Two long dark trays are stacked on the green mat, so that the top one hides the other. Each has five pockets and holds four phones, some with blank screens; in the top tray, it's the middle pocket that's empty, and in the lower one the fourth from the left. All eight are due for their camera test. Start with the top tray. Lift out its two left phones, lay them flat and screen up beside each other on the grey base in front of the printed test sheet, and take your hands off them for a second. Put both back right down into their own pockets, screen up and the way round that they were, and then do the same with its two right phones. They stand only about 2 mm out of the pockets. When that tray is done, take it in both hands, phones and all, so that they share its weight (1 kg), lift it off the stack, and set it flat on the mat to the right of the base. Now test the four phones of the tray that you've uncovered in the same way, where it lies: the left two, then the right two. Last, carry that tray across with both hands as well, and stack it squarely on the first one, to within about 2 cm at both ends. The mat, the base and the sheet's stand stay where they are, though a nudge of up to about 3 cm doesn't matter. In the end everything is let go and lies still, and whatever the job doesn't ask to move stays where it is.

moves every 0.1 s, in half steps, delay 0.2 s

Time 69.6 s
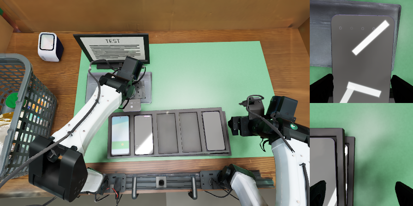C572 R591675283496595529600502508089 L472668317496593537600501508075

R457506492 L452526540496510499490
R443508487 L437528551496510499490
R462514481498508499500 L455530539496508499490
R465522477496512499500 L466552530494510498490
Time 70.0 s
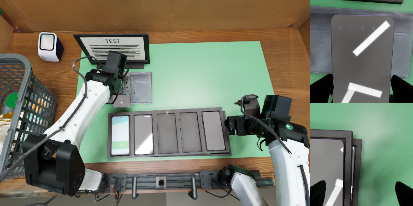C572 R586674284494595531599502513089 L461668322496593537600502508075

R459526476494512498500 L474574526494510498490
R450526474496512499500 L465594525491508499490
R471522479496514499500 L474586506487508501490
R478532482497516498500 L488588486484508501490
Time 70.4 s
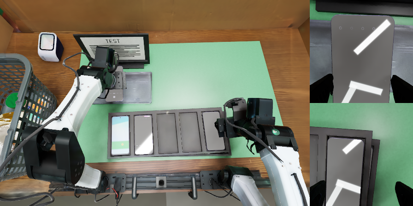C572 R576674283492595531599503515089 L454670329495591541600502507075

R477540484497514498500 L498582482486506500490
R474544482497512498500 L498580482486504500490
R482536484498514496500 L498576479486504500490
R496536488498514496500 L501572481487504498490
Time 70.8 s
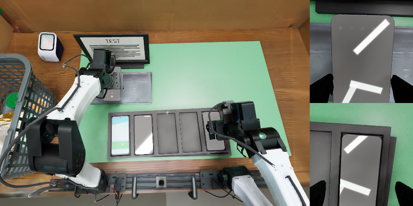C572 R569678281492595531599504515089 L451677331495591540600503506075

R509536491498514496500 L503566482487504498490
R514536490498512496500 L504564481487504498490
R513536492496508495500 L505562479487504498490
R511534491496506495500 L507562480488504496490
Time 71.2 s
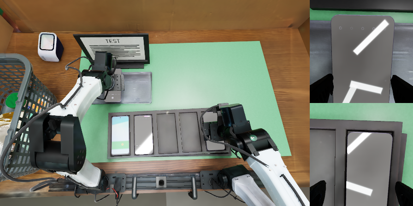C572 R566681280492595531599504512089 L451680331495592540600504505075

R511534491496504495500 L508560481488504496490
R511528488496504495500 L511558481486504495490
R511522488496504495500 L514554480486502495490
R511520491496504495500 L513550482489502495490
